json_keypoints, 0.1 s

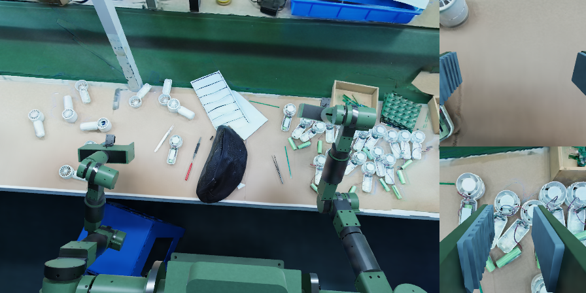R 593 -267 154, 46 -7 -88, -15 -99 0, 28. L 468 403 80, 58 -1 -82, 2 -100 2, 86. Camera 32 28 1183, 38 2 -92, 7 -100 0
{"right": {"points": [536.9, -257.8, 259.8, 596.2, -242.7, 153.8, 588.9, -290.5, 153.9]}, "left": {"points": [398.4, 404.3, 178.0, 469.0, 350.5, 81.4, 466.8, 456.3, 78.9]}}

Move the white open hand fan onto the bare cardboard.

{"right": {"points": [522.8, -291.4, 296.9, 581.9, -274.0, 191.2, 576.9, -321.4, 191.3]}, "left": {"points": [398.4, 404.3, 178.0, 469.1, 350.4, 81.5, 466.9, 456.3, 78.9]}}
